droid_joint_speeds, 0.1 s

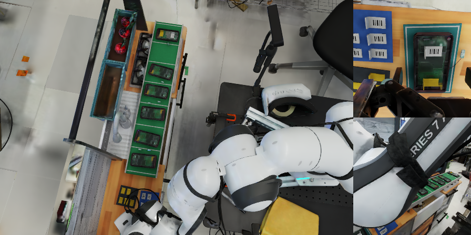R joints 16 67 19 -84 -43 150 53, 585 386 48, 12 1 -99, -13 99 0, 87. Camera 455 201 1291, 5 -24 -97, -98 -19 0

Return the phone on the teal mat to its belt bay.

[0.00, 0.00, 0.01, 0.01, 0.00, -0.01, -0.01, 0.02]
